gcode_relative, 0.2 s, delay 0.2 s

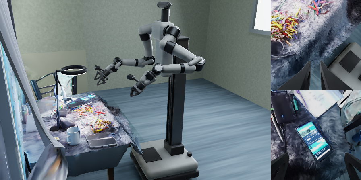R 526 -237 150, 73 -11 -67, 3 -98 20, 89. L 378 277 199, 46 -46 -76, -71 -71 0, 15. Base. Camera 868 1847 835, -29 -89 -34, -95 31 0

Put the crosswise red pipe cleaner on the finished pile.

M100 (base) 9.2 -3.3 0.0
